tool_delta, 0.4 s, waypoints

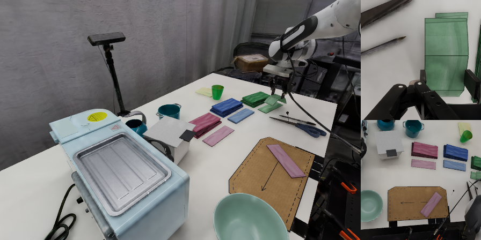R 543 433 909, 4 100 0, -54 2 84, 55. Camera 523, 0 55 84, 100 0 0

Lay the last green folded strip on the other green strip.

R503525569498504497460
